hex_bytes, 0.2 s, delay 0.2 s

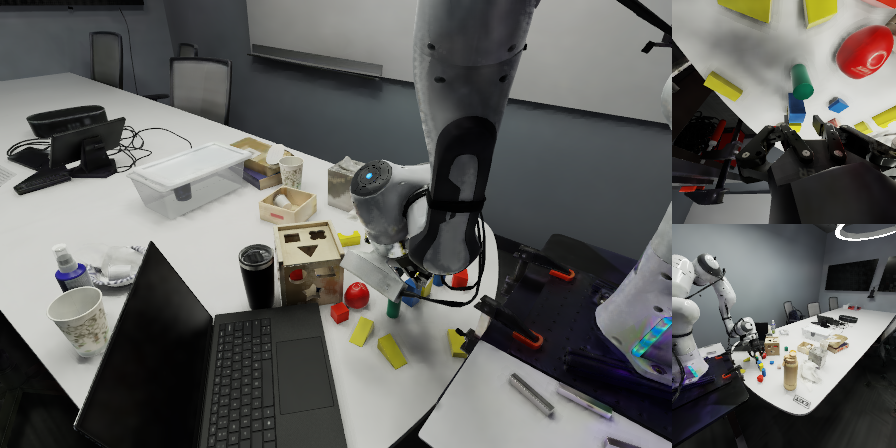R 176 535 623, 35 87 35, -69 -1 72, 48. Camera 609, 1 54 84, 100 -2 0

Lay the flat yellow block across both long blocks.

80C7088148F99E163472C
